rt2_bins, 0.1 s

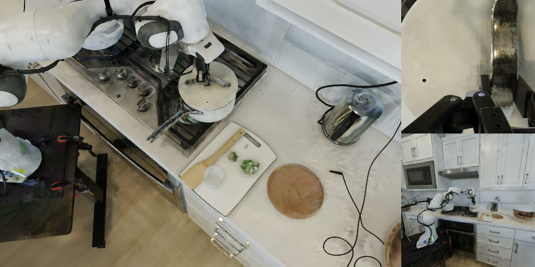R 766 57 181, 18 -3 -98, 21 98 1, 23. Camera 664 -519 955, 6 44 -90, 99 -13 0

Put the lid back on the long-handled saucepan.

0 129 128 128 128 129 129 254
